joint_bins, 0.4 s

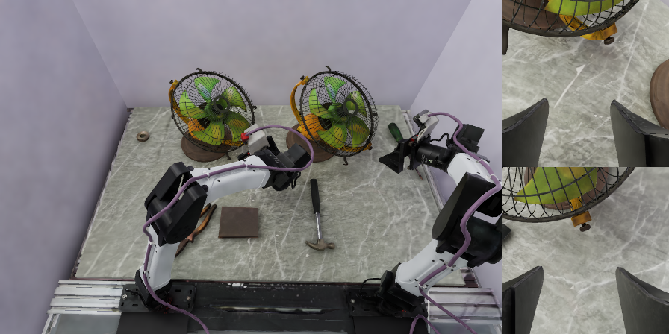R joints -28 96 63 -18 -59 -38, 396 -369 145, 70 59 -40, 60 -79 -13, 72. L joints -52 116 89 -40 -64 -79, 384 36 132, 82 41 -41, 53 -82 24, 61. Camera -162 24 872, 57 4 -82, 2 -100 -3

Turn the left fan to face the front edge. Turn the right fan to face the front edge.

130 145 143 120 119 107 196 132 151 151 132 121 136 163
